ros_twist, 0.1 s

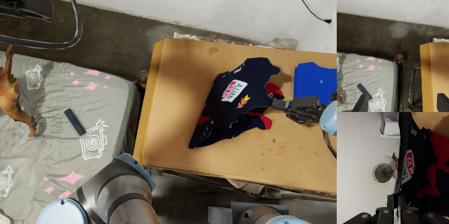R 337 -256 152, 28 94 -20, -6 -19 -98, 9. L 373 292 424, 48 -1 -88, -2 -100 0, 88. Camera 77 0 762, 34 6 -94, 7 -100 -4

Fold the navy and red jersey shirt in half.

right_twist: {linear: {x: -0.009, y: -0.032, z: 0.002}, angular: {x: 0.00, y: 0.00, z: 0.00}}
right_gripper: {position: 0.049}
left_twist: {linear: {x: 0.000, y: 0.000, z: 0.000}, angular: {x: 0.00, y: 0.00, z: 0.00}}
left_gripper: {position: 0.088}
